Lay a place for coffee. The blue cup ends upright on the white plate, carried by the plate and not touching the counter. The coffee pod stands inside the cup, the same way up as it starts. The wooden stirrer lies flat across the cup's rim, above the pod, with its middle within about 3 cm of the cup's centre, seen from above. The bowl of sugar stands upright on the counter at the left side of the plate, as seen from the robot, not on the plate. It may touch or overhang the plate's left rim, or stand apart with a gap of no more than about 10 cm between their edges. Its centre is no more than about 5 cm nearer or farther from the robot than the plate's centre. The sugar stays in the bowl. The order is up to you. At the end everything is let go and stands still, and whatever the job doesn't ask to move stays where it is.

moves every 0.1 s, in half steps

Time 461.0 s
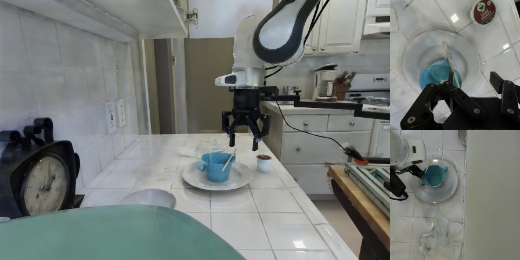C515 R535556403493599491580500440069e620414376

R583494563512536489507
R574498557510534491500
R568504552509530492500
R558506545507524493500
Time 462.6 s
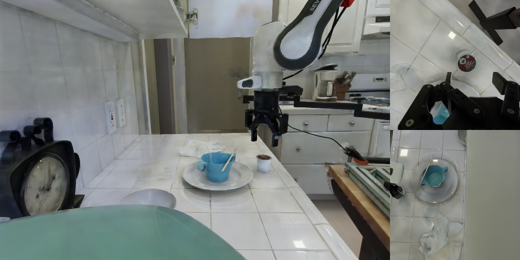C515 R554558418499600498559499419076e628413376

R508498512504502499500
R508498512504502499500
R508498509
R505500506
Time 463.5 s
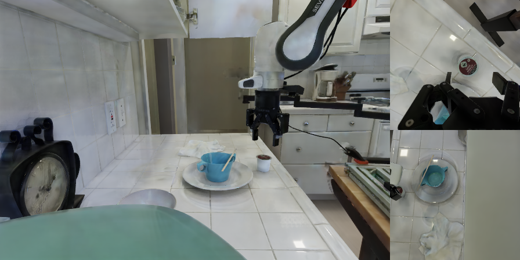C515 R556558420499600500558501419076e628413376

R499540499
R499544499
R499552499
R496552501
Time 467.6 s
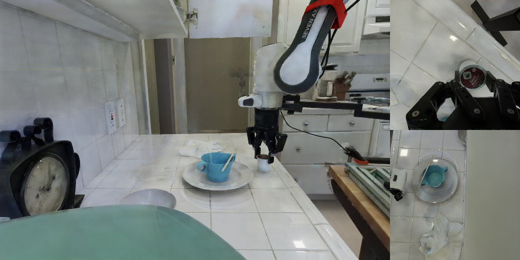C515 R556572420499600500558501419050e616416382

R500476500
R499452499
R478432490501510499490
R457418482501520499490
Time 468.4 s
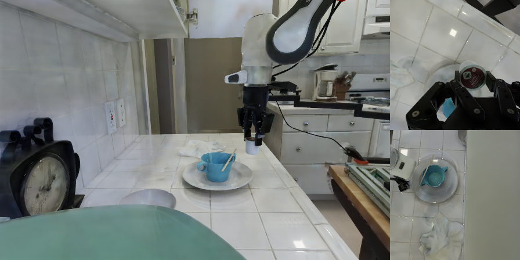C515 R542553412498600500540500408050e625413375

R391444468502550496490
R400464474502548496490
R419482484500540494490
R427508490500532494490
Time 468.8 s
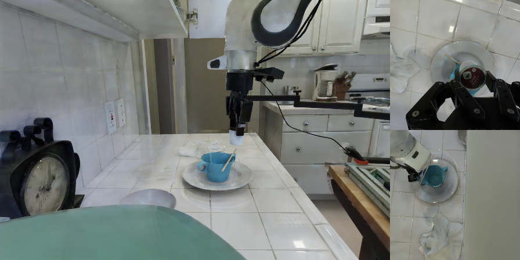C515 R530544407497600500519501402050e624414374

R434524495502526493490
R441532496502522493490
R446532497502518493490
R452530500502514493490
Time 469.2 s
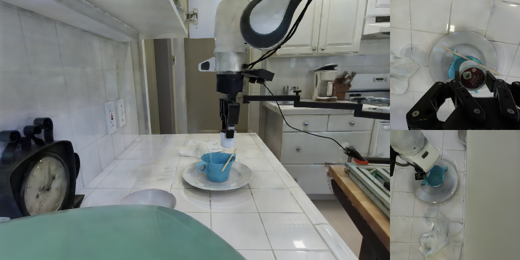C515 R523546405498600500509500400050e618415375

R457526503503512495490
R462524502503510495490
R464522502503510495490
R466522504503510495490
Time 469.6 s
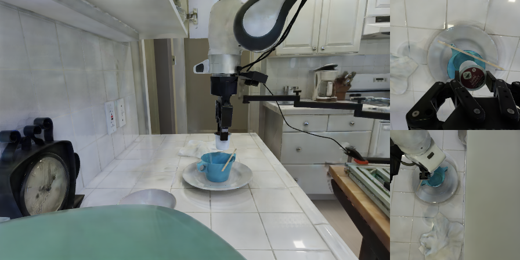C515 R520547404498600500505500400050e615416376

R467522502503510495490
R473522505503506495490
R478520506503504495490
R483518507503502495490
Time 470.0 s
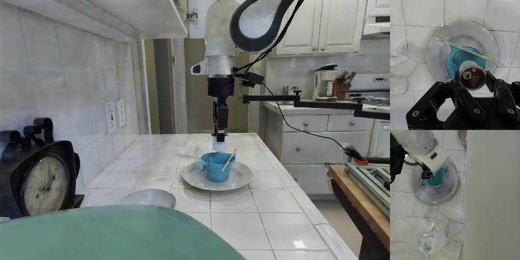C515 R518547404498600499502499400050e613416377

R484516506503502495490
R487516506503502495490
R487516506503502495490
R487516506
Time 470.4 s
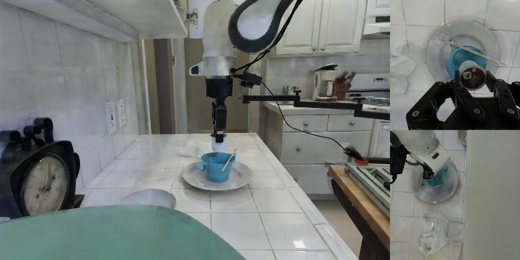C515 R517548404499600500502500400050e612417377

R490512506
R495508507
R500502506
R503498503
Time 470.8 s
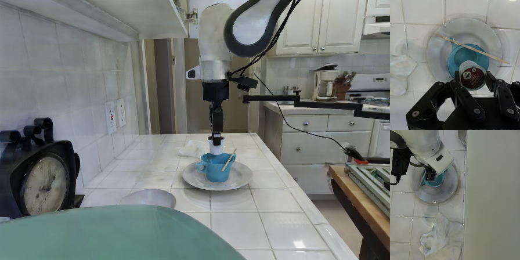C515 R516550404501600501501501400050e609418378

R503496500
R504496499
R503496497
R504496499
R504496499
R504496499
R504496499
R504496499
R504496499
R504498499
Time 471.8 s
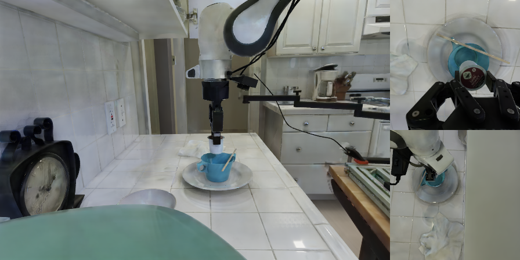C515 R515549405500600501501501400050e609418378

R504500499
R504500499
R504502499
hold
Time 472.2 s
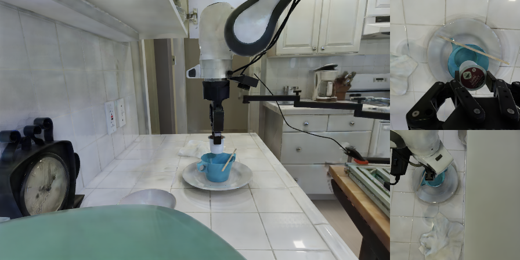C515 R516549404501600501501501400050e610418378

hold
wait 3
R499518501
R499536501
R499554501
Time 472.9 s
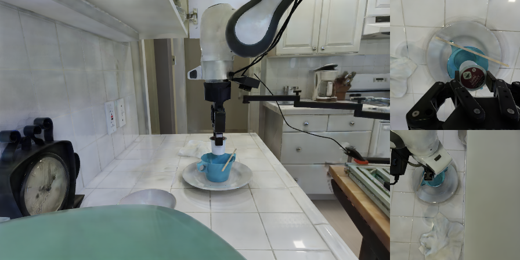C515 R517551404501600501501501400050e609418378

R493568504
R490574504
R487570506
R487560506
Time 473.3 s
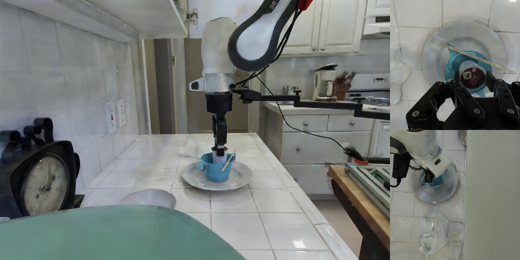C515 R518558403501600500501500400050e606420379

R485544508
R485536508
R487532509
R487532509
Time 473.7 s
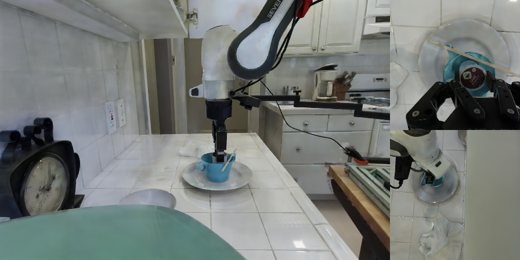C515 R518562403501600500502500400050e603421380

R487534509
R487536509
R487536509
R488530511
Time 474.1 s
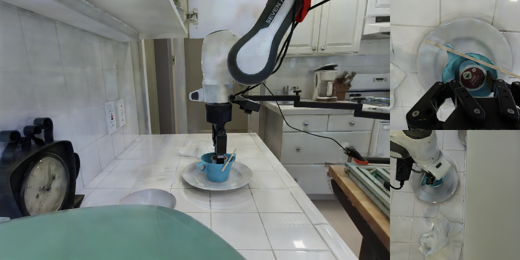C515 R518565403501600500502500400050e601422381

R488524511
R488518511
R488516511
R488516511
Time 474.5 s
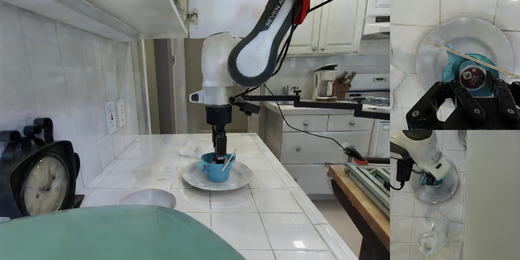C515 R518566403501600500502500400050e600423381

R490514509
R491510505
R491506502
R492500499
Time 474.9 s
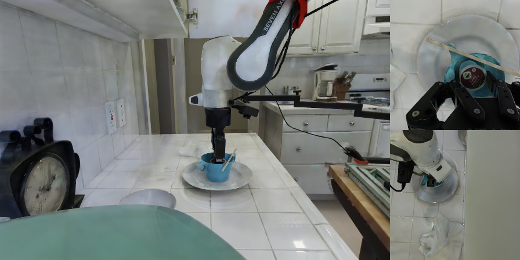C515 R517568405500600501501501400050e599424382

R494498500
hold
hold
R503500497
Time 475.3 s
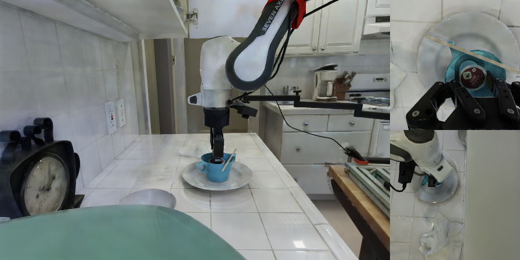C515 R516568405500600501501501400050e598424382

R503500497
R503500497
hold
hold
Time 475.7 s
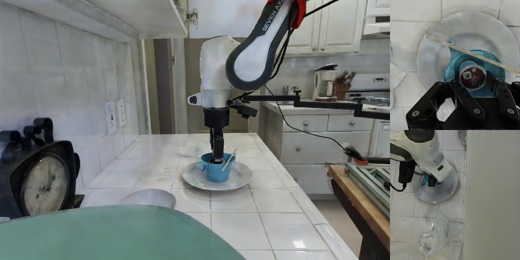C515 R516568404500600501501501400050e598424382

hold
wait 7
R504500499500500500514
R503498500500500500506
R501498499500500500506
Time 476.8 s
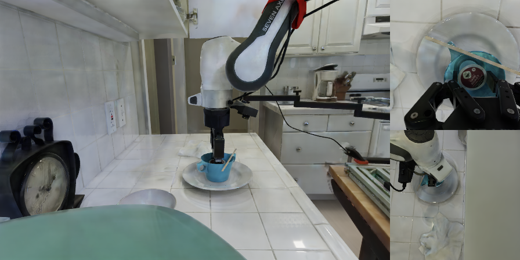C515 R516568404500600501501501400056e599424381

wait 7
R500474500
R500448500
R501426499
R500412497
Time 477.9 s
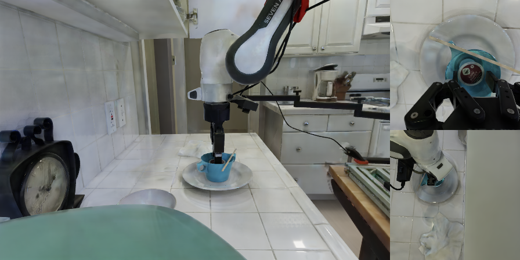C515 R516563405501600501501501400056e601422380

R501428489500486500500
R503450482500474500500
R505474472500458497500
R506490468502450496500
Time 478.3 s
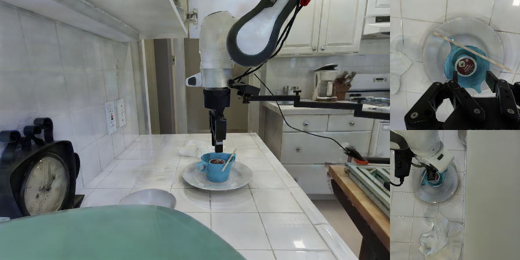C515 R516555402501600502512502401056e607419378

R508496466502444496476
R508496466502442496476
R508492469502442496479
R508490469502442496489
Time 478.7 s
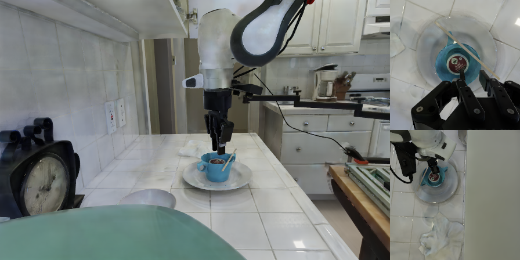C515 R517555398503600504537503407032e607419377

R506490471502442496500
R508490469502442496500
R506490471500440497500
R507490472500440497500
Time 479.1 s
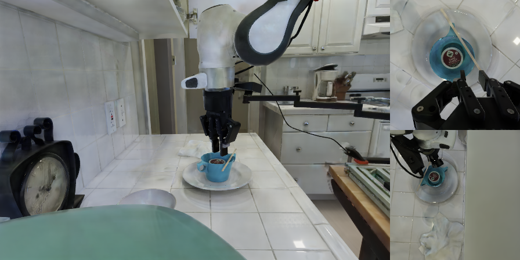C515 R517554393504600506561502420031e608418375

R507490472502440496500
R507492472502442496500
R506492471502446496500
R505494472500452497500
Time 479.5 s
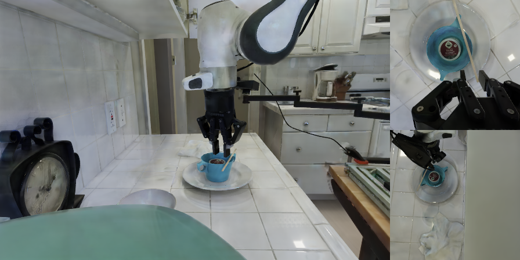C515 R517553390504600508577502437031e609418374

R504494475501458499500
R504494483500468500500
R504496483500468500500
R504496483500466500500
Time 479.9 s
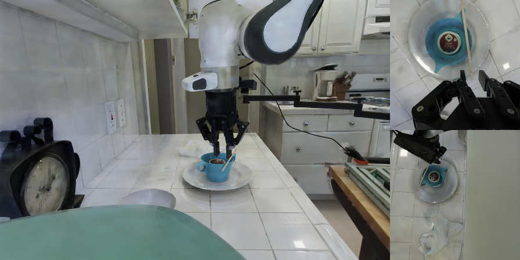C515 R518553387504599509587501451031e609417373

R501496480501464499500
R500496482500468500500
R499496487500476500500
R499496493499484501500
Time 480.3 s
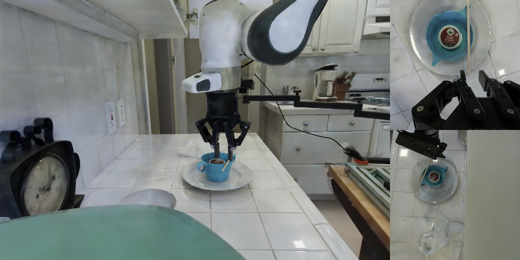C515 R518553385504599510592500461031e610417373

R500496497499488501500
R500496497499492501500
R499496499499492501500
R497496497499494501500
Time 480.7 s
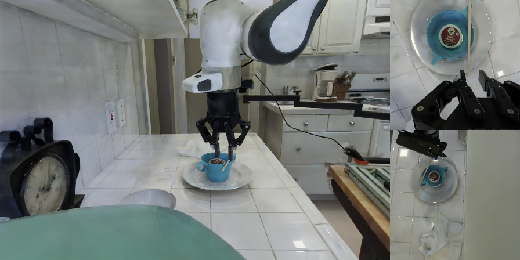C515 R518553384504599510593500464031e610417373

hold
hold
hold
hold
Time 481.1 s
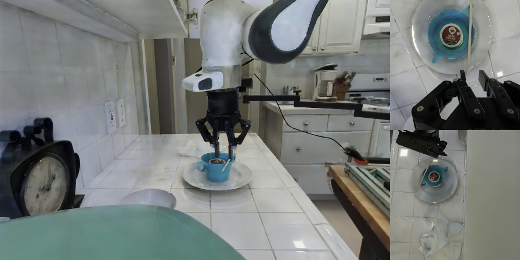C515 R518553384503599510594500466031e610417373

hold
hold
hold
hold
R500520500
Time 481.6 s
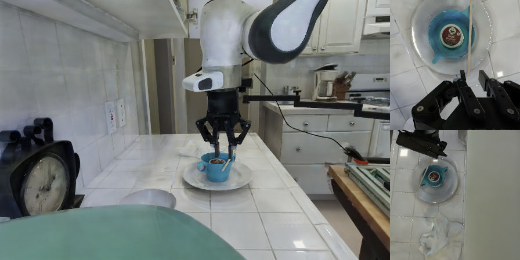C515 R518553384503599510594501466031e610417373

R501540501
R504552504
R502558506
R498552507
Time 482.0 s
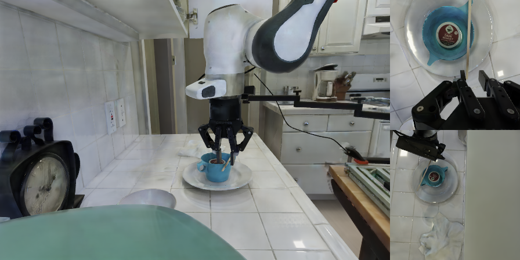C515 R520558384503600509594500465031e608418374

R495544510
R494534511
R492528512
R492520512504502499488
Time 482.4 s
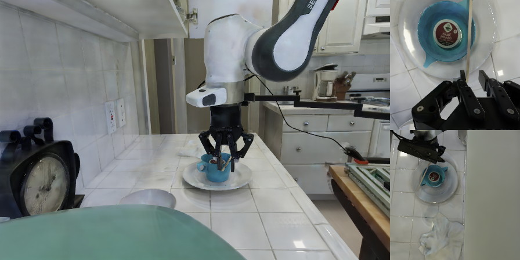C515 R520561384503600508594500466030e606419375

R492516512504502499488
R492514512506502500491
R492512512
R492512512
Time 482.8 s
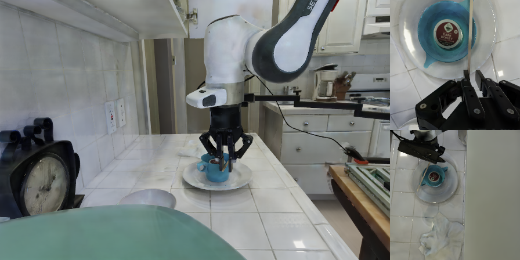C515 R520562384503600508594500466019e605419375

R494512511
R494512508
R494508502
R493504498
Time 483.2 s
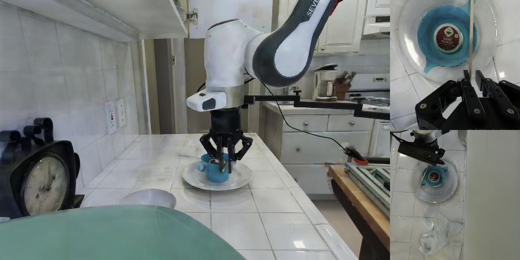C515 R520563386503599510594501465019e604420375

R492500497
R495498497500500500480
R496498498500500500480
R500498500499500499484
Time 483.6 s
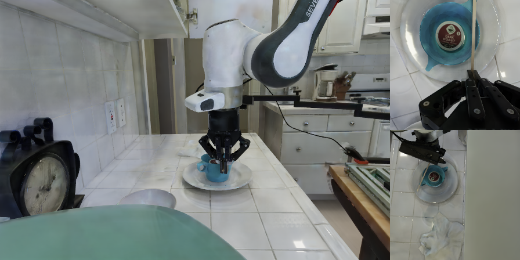C515 R519563385502599510594501465005e604420375

R501498501499500499493
hold
R504500499
R504500499
R504500499
R504498499
R504498499
hold
R499478499
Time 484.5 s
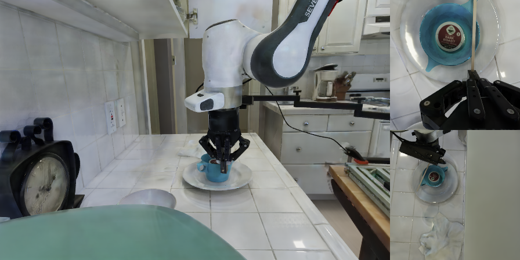C515 R519563385503599510593501464004e604420375

R494458500500496500496
R476458506500488500496
R467464508500484500496
R464476508499482501496
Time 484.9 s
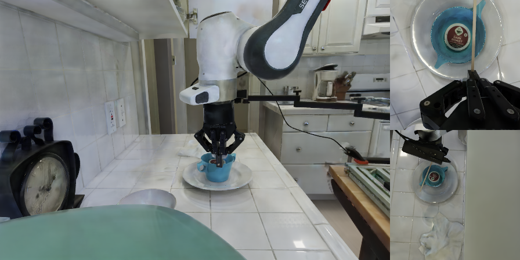C515 R515559387503599511595501469004e604420375

R470486505499484501496
R480504504499490501496
R489516502499494499496
R491524502
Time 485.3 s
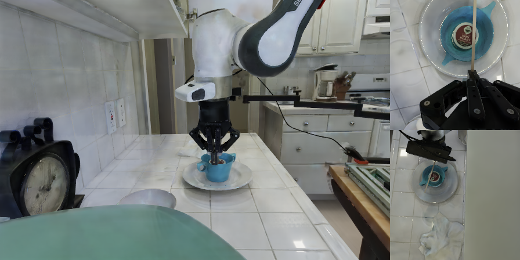C515 R513559387502599510596501473004e603420375

R491526502
R490524504
R488524505500494503496
R488518505
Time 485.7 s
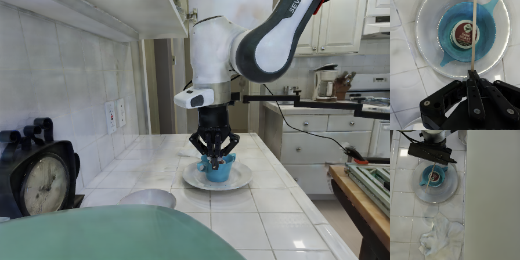C515 R513562387504599510596499473004e601422376

R488512505501496504496
R488508508501496504496
R488504508501496504496
R488504508501496504496
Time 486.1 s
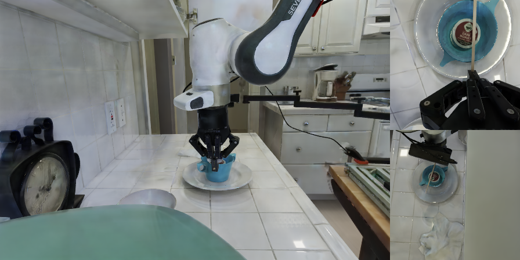C515 R513563387504599509596498473004e600422376

R488504508501496504496
R491504508
R495504507
R497502503
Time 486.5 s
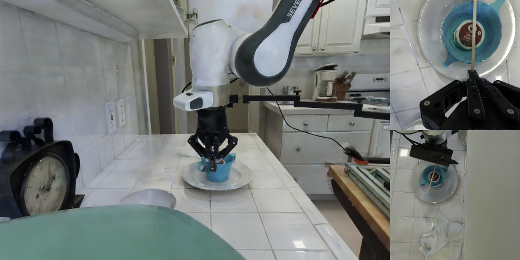C515 R512563387503599510597500474004e599422376

hold
hold
hold
hold
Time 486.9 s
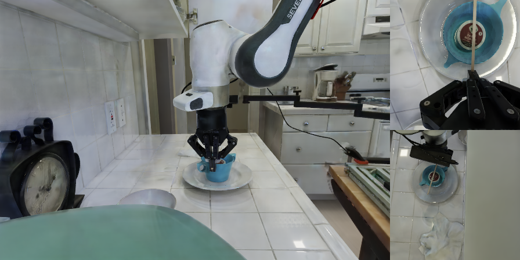C515 R511563388502599510597500475004e599422377

R501498499500500500516
R501498499500500500516
R501498499500500500515
R501498499500500500506
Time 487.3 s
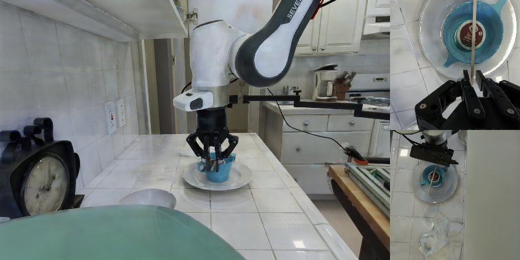C515 R511563388502599510597500475020e600422376

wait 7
R500474497
R499450493
R485448468500498506500
R475452442499494508500
